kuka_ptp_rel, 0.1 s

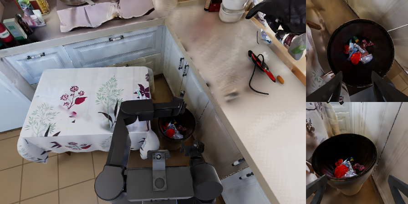R joints 31 6 -5 -134 -8 1 33, 286 -231 -77, 94 2 -34, 3 -100 1, 99. L joints 88 9 -96 74 100 57 -60, 485 -159 1, 27 -14 -95, -43 -90 1, 47. Camera -103 35 1054, 52 -2 -85, -3 -100 1

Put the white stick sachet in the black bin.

L: PTP_REL {A1 1.38, A2 -2.12, A3 0.51, A4 -0.31, A5 1.10, A6 2.22, A7 -1.86}
L: GRIP(48.1)
